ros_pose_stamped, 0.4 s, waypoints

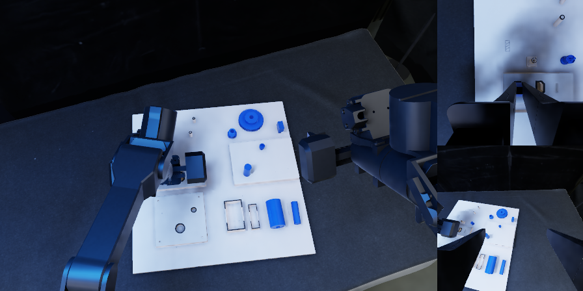R 355 -252 268, 75 0 -66, -1 -100 -2, 86. L 467 36 42, 33 -6 -94, -21 -98 -1, 6. Camera 150 11 771, 42 -14 -90, -30 -95 0
right_pose: {position: {x: 0.3548, y: -0.2522, z: 0.2685}, orientation: {x: -0.912, y: 0.009, z: -0.410, w: 0.004}}
right_gripper: {position: 0.0858}
left_pose: {position: {x: 0.4673, y: 0.0364, z: 0.0417}, orientation: {x: 0.980, y: -0.103, z: 0.170, w: 0.014}}
left_gripper: {position: 0.0063}

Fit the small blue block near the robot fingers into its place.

right_pose: {position: {x: 0.3548, y: -0.2522, z: 0.2685}, orientation: {x: -0.912, y: 0.010, z: -0.410, w: 0.004}}
right_gripper: {position: 0.0860}
left_pose: {position: {x: 0.4648, y: 0.0363, z: 0.0368}, orientation: {x: 0.967, y: -0.101, z: 0.234, w: 0.024}}
left_gripper: {position: 0.0000}
